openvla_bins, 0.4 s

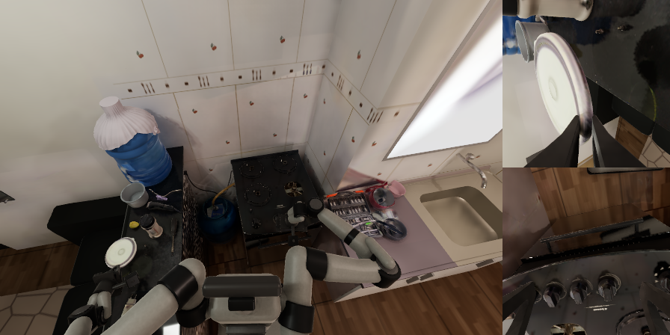R 185 294 1026, 8 63 78, -100 2 8, 89. L -529 400 856, -18 -25 95, 17 94 28, 10. Camera 1159, -3 -63 -77

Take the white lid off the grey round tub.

128 128 128 128 128 128 253 146 158 108 127 123 127 13
